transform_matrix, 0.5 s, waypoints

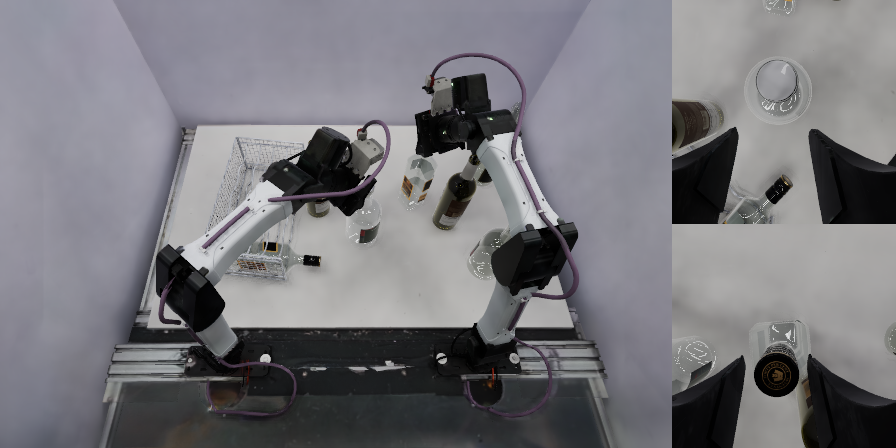R 465 -188 261, 64 29 -71, 40 -92 -1, 51. L 328 2 247, 46 -59 -67, -79 -61 0, 61. Camera -158 46 961, 49 -1 -87, -1 -100 0
right matrix: 0.659 0.395 0.640 0.465 0.272 -0.919 0.287 -0.188 0.701 -0.014 -0.713 0.261; gripper: 0.051
left matrix: 0.403 -0.794 0.455 0.328 -0.532 -0.608 -0.590 0.002 0.745 -0.004 -0.667 0.247; gripper: 0.061

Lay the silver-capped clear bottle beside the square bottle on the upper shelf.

right matrix: 0.579 0.295 0.760 0.429 0.190 -0.955 0.226 -0.234 0.792 0.014 -0.610 0.322; gripper: 0.062
left matrix: 0.393 -0.798 0.456 0.328 -0.520 -0.602 -0.606 -0.001 0.759 0.001 -0.651 0.250; gripper: 0.062
